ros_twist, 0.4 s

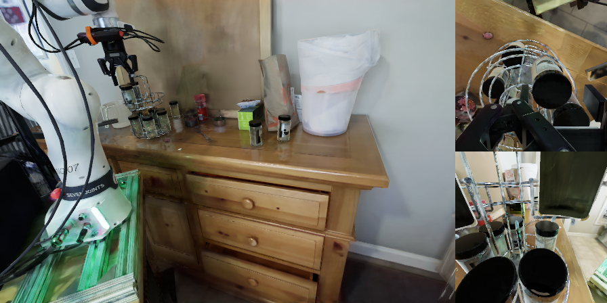R 112 398 246, -2 -2 -100, -94 34 1, 61. Camera 208 -588 357, 25 85 -45, 94 -33 -10

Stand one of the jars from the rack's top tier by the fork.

twist: {linear: {x: 0.001, y: 0.000, z: -0.023}, angular: {x: 0.00, y: -0.01, z: 0.00}}
gripper: {position: 0.061}
